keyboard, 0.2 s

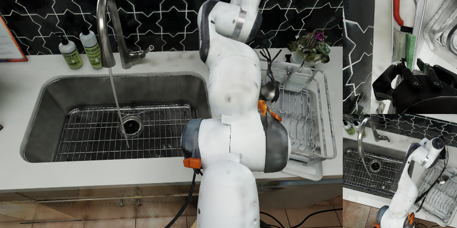R 219 667 698, -4 99 12, 26 13 -96, 43. Camera 993, 0 84 54, 100 0 0

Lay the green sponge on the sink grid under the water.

> x1
